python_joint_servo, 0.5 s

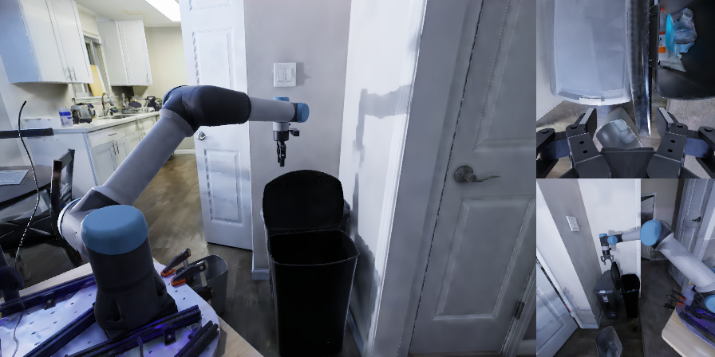R joints -174 -39 46 -97 -89 47, 801 224 926, 0 1 -100, -65 -76 -1, 60. Camera -131 -569 1262, 69 65 -33, 68 -73 -2
arm.servo_j([-3.036, -0.682, 0.798, -1.692, -1.557, 0.819])
arm.gripper.move(0.060)

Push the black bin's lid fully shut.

arm.servo_j([-3.075, -0.642, 0.750, -1.681, -1.570, 0.783])
